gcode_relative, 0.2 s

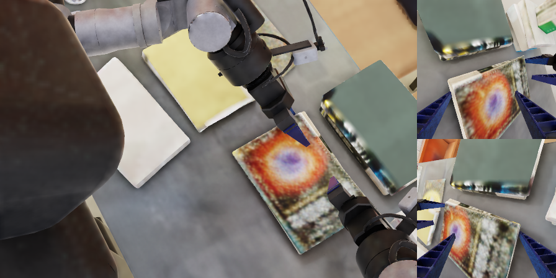R 458 -155 67, 35 63 -70, 32 -78 -54, 103. L 453 9 65, 36 -67 -64, -29 -74 61, 103. Camera 142 -196 975, 16 28 -95, 87 -50 0

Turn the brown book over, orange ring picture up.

T1 G91 G1 X-1.0 Y-9.7 Z-9.4 A0.2 B0.0 C-0.2 S103.4
T2 G91 G1 X-1.5 Y9.6 Z-9.5 A-0.2 B-0.9 C0.1 S103.4
